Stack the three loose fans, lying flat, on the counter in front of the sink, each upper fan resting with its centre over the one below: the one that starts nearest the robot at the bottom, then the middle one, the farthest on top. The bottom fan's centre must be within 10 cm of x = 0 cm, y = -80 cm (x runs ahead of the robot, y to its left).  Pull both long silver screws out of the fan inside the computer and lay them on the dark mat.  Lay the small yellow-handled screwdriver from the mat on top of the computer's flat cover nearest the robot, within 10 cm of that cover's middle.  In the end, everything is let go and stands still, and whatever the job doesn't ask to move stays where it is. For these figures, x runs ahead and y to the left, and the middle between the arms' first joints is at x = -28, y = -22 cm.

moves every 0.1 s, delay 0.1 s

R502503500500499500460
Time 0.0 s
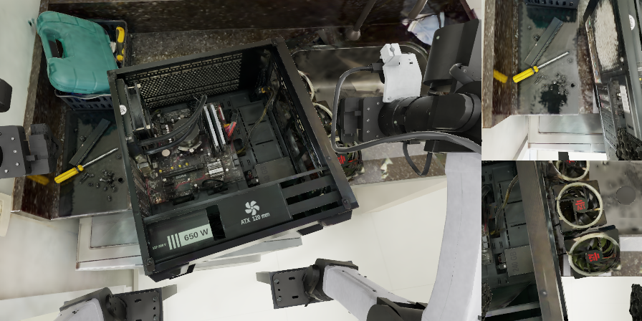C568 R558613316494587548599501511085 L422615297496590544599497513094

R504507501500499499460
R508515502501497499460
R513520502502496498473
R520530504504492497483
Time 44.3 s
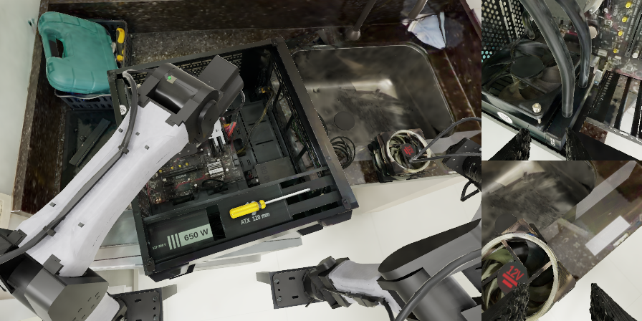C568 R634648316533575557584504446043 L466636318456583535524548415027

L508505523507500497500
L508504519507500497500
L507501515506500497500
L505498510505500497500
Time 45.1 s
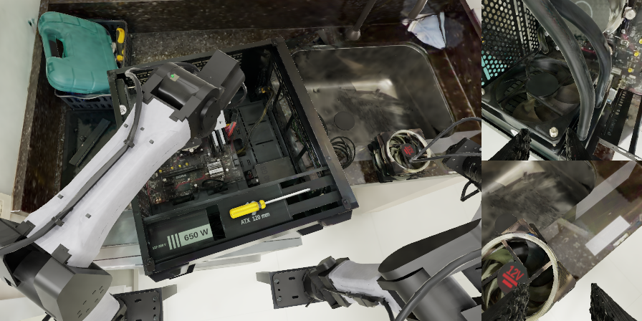C568 R634648316533575557584504446043 L468638323458582540524552418027

hold
hold
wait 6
L495502499
L490505499
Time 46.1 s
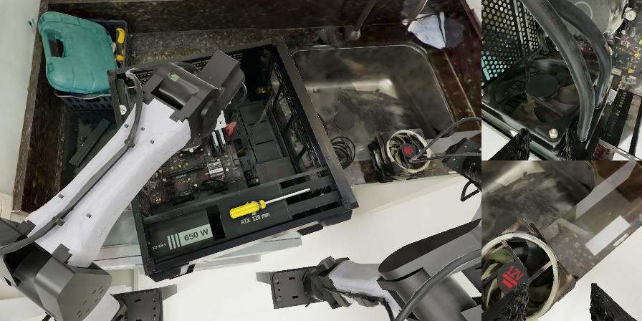C568 R634648316533575557584504446043 L468638323458582539524552418027

L485507500
L483503502503499498500
L486498504504500497500
L490497506505500497500
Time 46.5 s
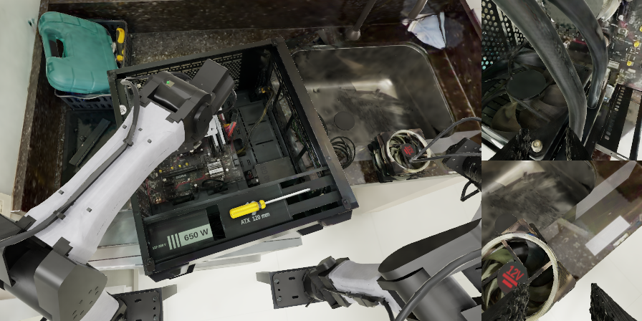C568 R634648316533575557584504446043 L462644322455582535524549416027

L492498507505501497500
L493500506504501497500
L495496505504501497500
L499493504504501496500
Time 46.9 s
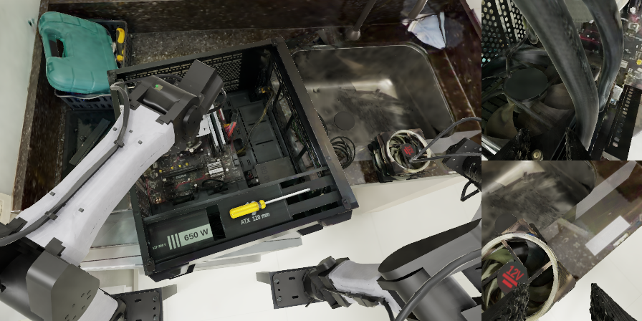C568 R634648316533575557584504446043 L460646324456582537524550417027

L500492502503500497500
L499491500503500497500
L499491500503500497500
L499491500503500497500
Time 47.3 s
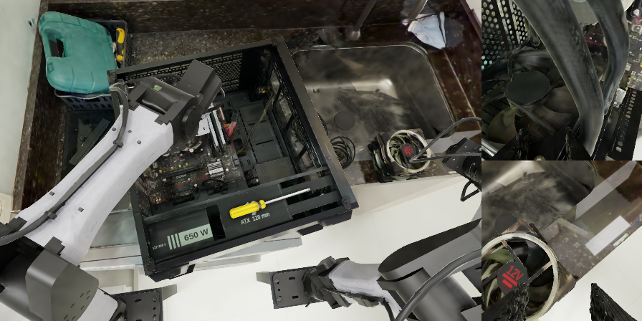C568 R634648316533575557584504446043 L460646324456582538524551417027

L499492500502500497500
L500496499
hold
hold
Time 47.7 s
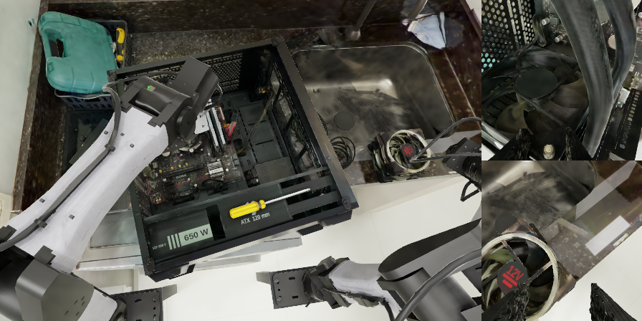C568 R634648316533575557584504446043 L460644324458582540525552418027

hold
L500500499499500500495
L500500499500500500495
L500500500500500500494
L500500500500500500494
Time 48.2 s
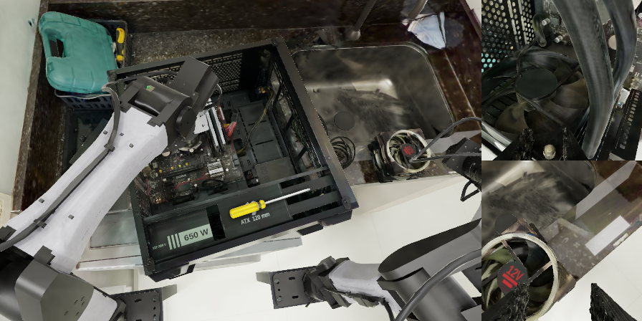C568 R634648316533575557584504446043 L460644324458582540525552419022

L500500499499500500494
L500500499499500500494
L500500499499500500494
L500500499499500500494
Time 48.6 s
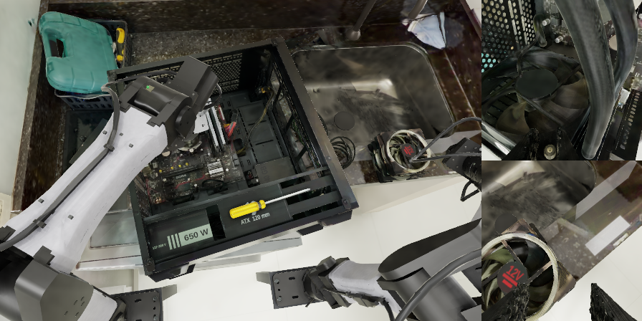C568 R634648316533575557584504446043 L460644325459582540525553419013

L500501498499500500495
L500500499499500501495
L500500500500500501495
L499499500500500501495
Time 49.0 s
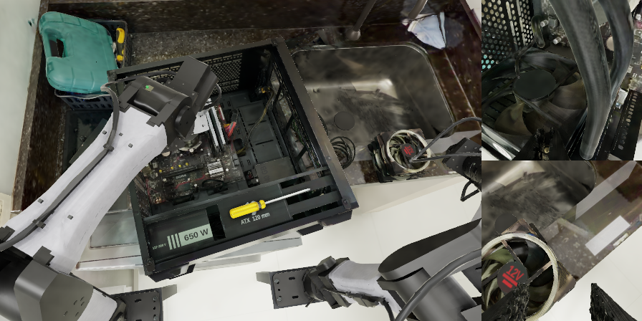C568 R634648316533575557584504446043 L460645324459582539525552418006

L499499500500500501495
L499500500500500501495
L499500500500500501507
L503500502501501499500
L506500503501502498500
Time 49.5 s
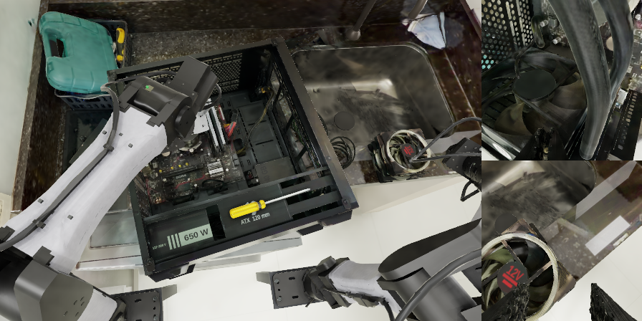C568 R634648316533575557584504446043 L460645324459582539525552418006

L510501505502503496500
L513501506502504494500
L517501508503505492500
L520502508503506491500
L525502510504505490500
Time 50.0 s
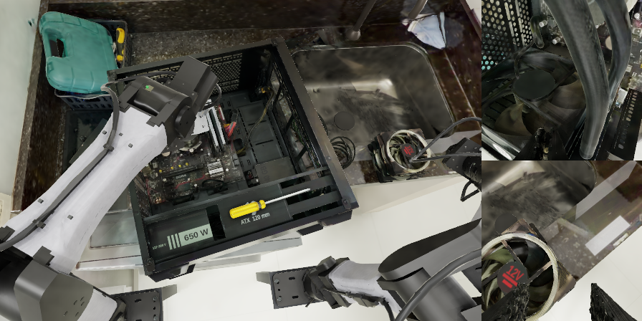C568 R634648316533575557584504446043 L460645324459583539524551417006

L530501512504505490500
L535501514504504490500
L540501517504504490500
L539501516505504490500
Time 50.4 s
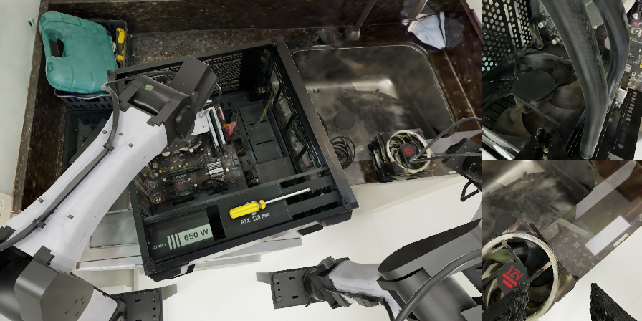C568 R634648316533575557584504446043 L461645324459583538523549416006

L538500516506504490500
L535501515506504490500
L522503513504501492500
L517504512504500494500
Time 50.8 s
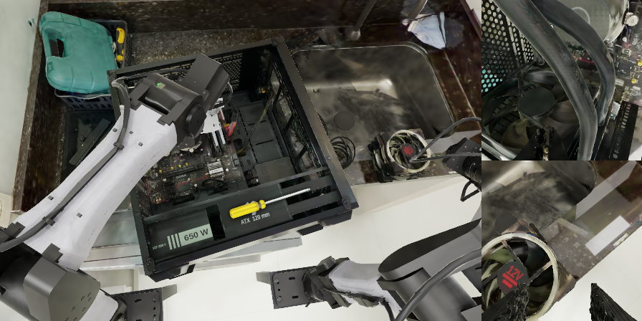C568 R634648316533575557584504446043 L467644325465584541523550417006

L516504512504500495500
L514505510503500495500
L510505508502500496500
L506504503
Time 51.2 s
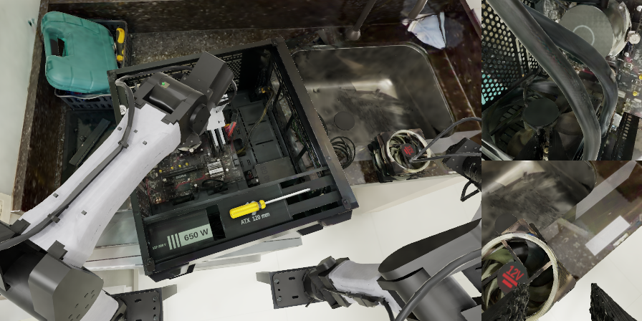C568 R634648316533575557584504446043 L470644328468584544525552418006

L503502501
hold
hold
hold
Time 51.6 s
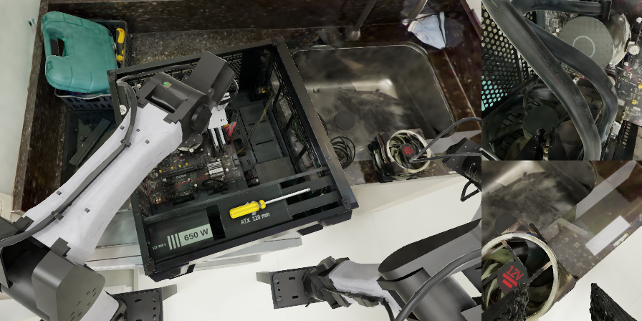C568 R634648316533575557584504446043 L471645328469584544526552419006

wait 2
L499493497
L498485495499500502500
L495471490499498503500
L491461484498497505500
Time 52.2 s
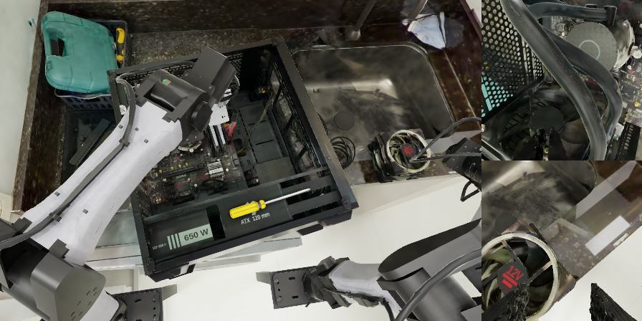C568 R634648316533575557584504446043 L472640330471584546527554420006

L473463474495491504500
L455469467493487502500
L433485460491481499500
L419490456491476494500
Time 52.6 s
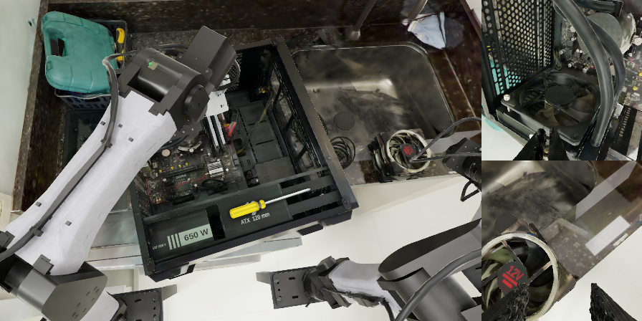C568 R634648316533575557584504446043 L466631326468585541534551421006

L415490453493474489500
L420492451494475486500
L427503452493476485500
L432513453491477484500
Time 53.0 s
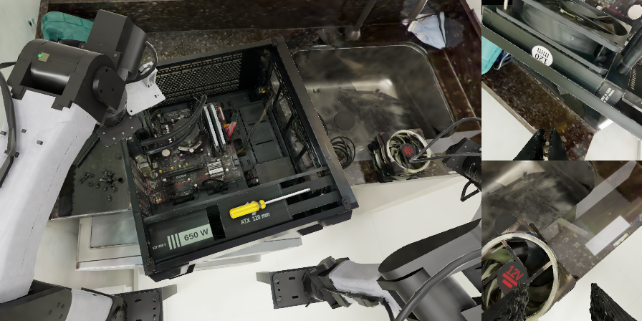C568 R634648316533575557584504446043 L437628316467590529563543435006

L443531456489478483500
L452543460488479482500
L470557467488483483500
L482564477490486485500
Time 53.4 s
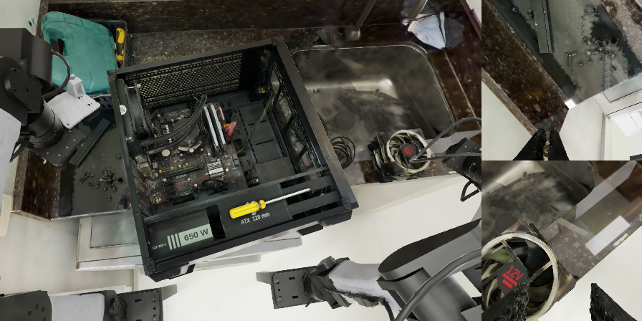C568 R634648316533575557584504446043 L417641304477597507585524453006

L493571486490489486500
L497576492490489487500
L498573495491488489500
L498566494493488490500
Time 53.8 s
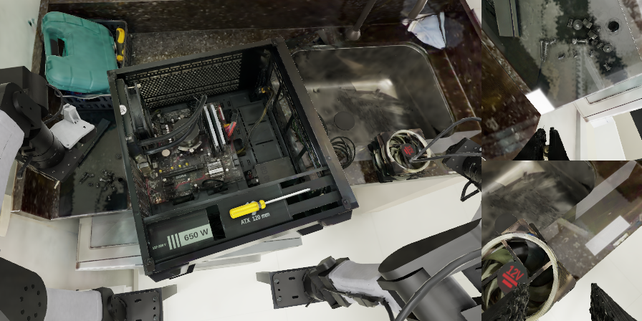C568 R634648316533575557584504446043 L415664301488599492592508461006

L499551495496491493500
L499541495497493495500
L501533494498495496500
L501531493498496496500
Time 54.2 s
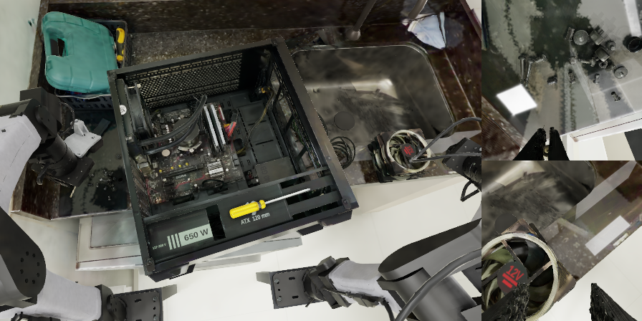C568 R634648316533575557584504446043 L414678302493599489594503467006

L501529490498497497500
L501528490498498497500
L501520490498498497500
L501513490498498497500
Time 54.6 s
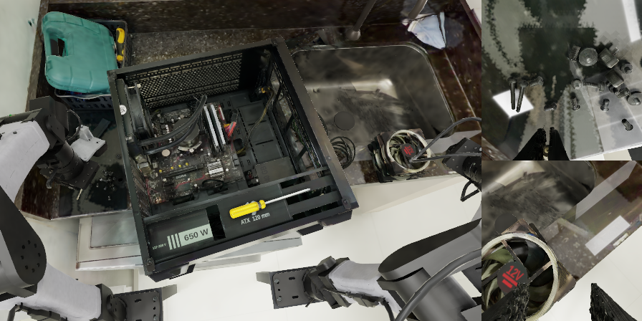C568 R634648316533575557584504446043 L414685302494599489595502469006

L501507489497499498500
L502506487497499497500
L503506485496499497500
L503506485496499497500
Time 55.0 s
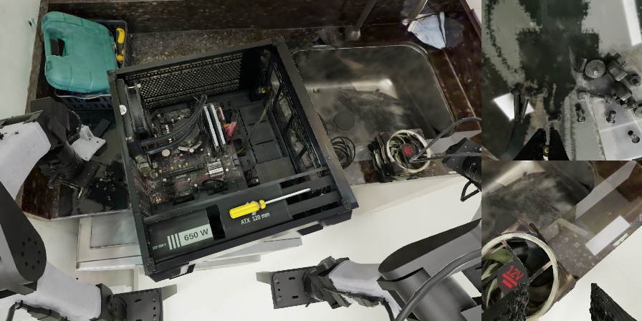C568 R634648316533575557584504446043 L414686302494599490595503469006

L503504487496499498500
L502501492497500498500
L502500495
L502500495
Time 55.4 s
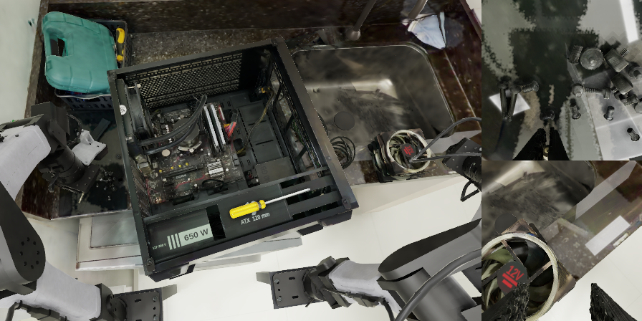C568 R634648316533575557584504446043 L414687300496599489595501470006

L502500495
L501500495
L501500496
L501500497
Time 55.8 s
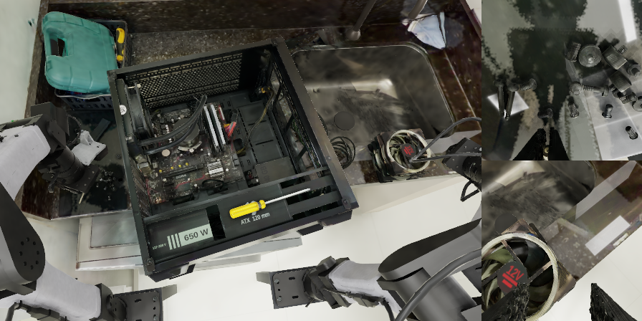C568 R634648316533575557584504446043 L414687300496599487595500470006

L500500498
hold
hold
hold
